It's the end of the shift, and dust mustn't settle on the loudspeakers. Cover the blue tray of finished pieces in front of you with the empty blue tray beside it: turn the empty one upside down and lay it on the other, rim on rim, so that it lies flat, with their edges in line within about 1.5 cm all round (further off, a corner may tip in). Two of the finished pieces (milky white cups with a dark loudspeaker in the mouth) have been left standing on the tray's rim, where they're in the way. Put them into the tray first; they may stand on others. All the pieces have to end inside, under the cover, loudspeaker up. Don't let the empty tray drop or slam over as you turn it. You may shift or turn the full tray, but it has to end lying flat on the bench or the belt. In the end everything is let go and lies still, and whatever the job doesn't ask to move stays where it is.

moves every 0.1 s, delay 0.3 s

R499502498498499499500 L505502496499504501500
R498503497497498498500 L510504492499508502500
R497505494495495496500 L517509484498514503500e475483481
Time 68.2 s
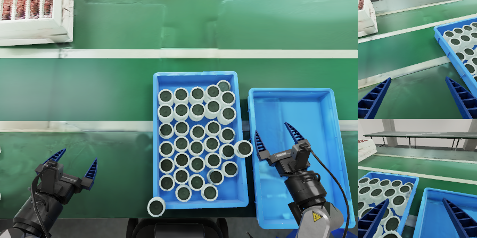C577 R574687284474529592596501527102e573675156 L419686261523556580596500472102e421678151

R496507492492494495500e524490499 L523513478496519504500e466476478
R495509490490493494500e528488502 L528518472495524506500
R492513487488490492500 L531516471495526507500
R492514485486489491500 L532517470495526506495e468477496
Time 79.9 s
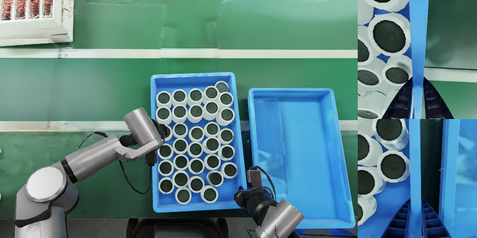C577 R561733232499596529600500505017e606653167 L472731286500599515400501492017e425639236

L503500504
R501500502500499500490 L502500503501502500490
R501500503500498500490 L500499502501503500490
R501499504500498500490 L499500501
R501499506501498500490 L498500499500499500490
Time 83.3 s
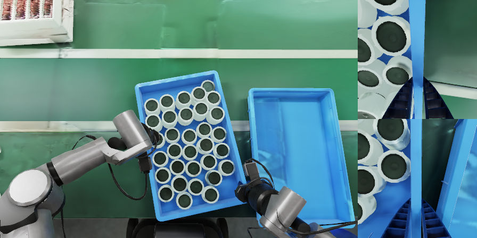C577 R560732238494597525597500523017e610647178 L464731276500600505403501478017e417637234

R497497515501494500490e502493515 L489497492498494500490
R496497516502494500490 L488497491498493500490
R496497516502494500490 L488497490498493500490
R497498512502496500490 L492497494498496500490
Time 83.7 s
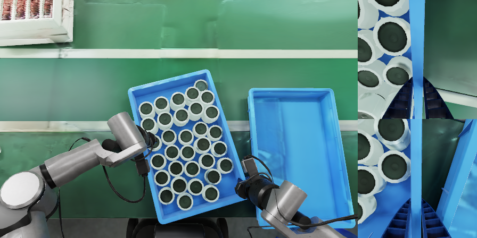C577 R560732241492597524595500530017e610646181 L461731273500600501404501470017e414636233

R497498512502496501490 L492498494498496500490e495492500
R496498514501494501490 L491498491498494500490e492492499
R495497516501493501490 L489497490498494500490
R494497516502494500490 L489497490497494500490
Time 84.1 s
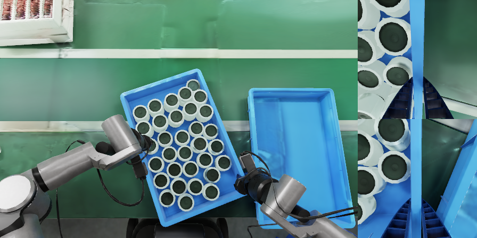C577 R559732245491597524593500537017e610645185 L458730268502600498407501463017e410636231

R496497512502496500490 L493498494498496500490
R496498512502496501490 L493498493498495500490
R496498514501494501490 L493498490498494499490
R494497516501494501490e498497513 L492498488498493499490
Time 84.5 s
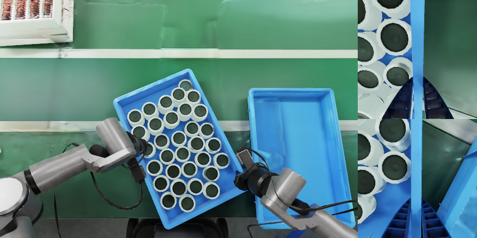C577 R558732248488597523590500544017e609645189 L455730264503600495410501456017e406634230

R494497516502494501490 L491498488498493499490
R495497512502496500490 L494498493498496500490
R495497512502496500490 L495498492498496500490
R495498514502494501490 L495498489498494499490
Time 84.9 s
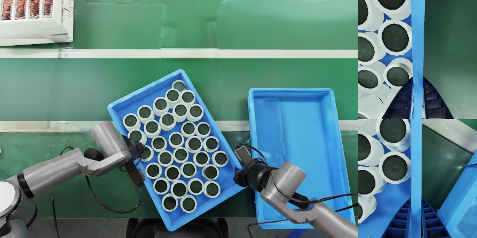C577 R557732252486597522586501551017e609645192 L454730259506600492414501448017e403634228

R493498515501493501490 L494498486497493499490
R500500500500500500490 L500500500500500500490
R500500500500500500490 L500500500500500500490
L499499502
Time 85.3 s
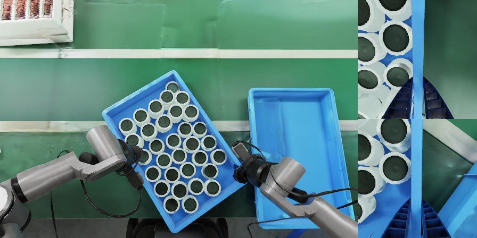C577 R556732255485597521582500558017e608645194 L453730255508599490418501442017e400633226

L500498503
L500498503
L500498503
R499497499 L500496503501501500490
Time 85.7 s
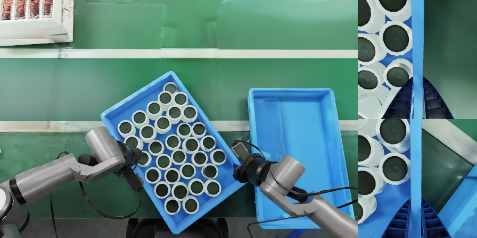C577 R556732255485597521582500558017e608645195 L452730254508599489419500442017e399634225

R500495500500501500490 L500493503500502500490
R500493500 L500491502
R501491502 L501490503
R501493504 L501491501
R501495507501499499490 L501493500501499499490
